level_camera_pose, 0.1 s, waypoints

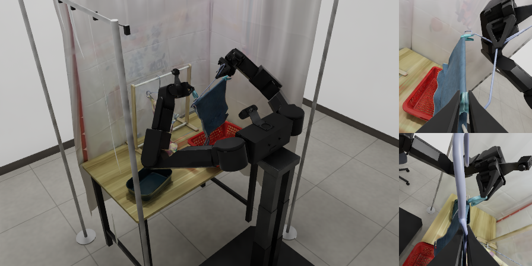R 92 776 1647, -62 39 -68, -77 -44 46, 4. L -39 813 1579, 66 28 69, 72 -47 -50, 11. Base. Camera 1343, 0 56 83, 100 0 0
R523694662438539432423456546004 L490703645566528569572453450011 B500500500

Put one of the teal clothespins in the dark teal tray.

R523694661438539432423457547000 L486703645568524569572460444000 B499500500
